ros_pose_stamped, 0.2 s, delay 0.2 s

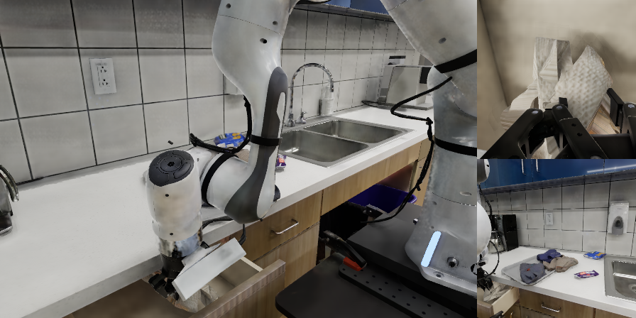R 377 364 -90, 29 -18 -94, -2 98 -20, 44. Camera -122 649 397, 71 -63 -32, -67 -75 0
pose: {position: {x: 0.3771, y: 0.3643, z: -0.0901}, orientation: {x: -0.026, y: 0.985, z: -0.095, w: 0.143}}
gripper: {position: 0.0436}

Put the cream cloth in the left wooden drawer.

pose: {position: {x: 0.3809, y: 0.3674, z: -0.0981}, orientation: {x: -0.028, y: 0.980, z: -0.087, w: 0.179}}
gripper: {position: 0.0077}
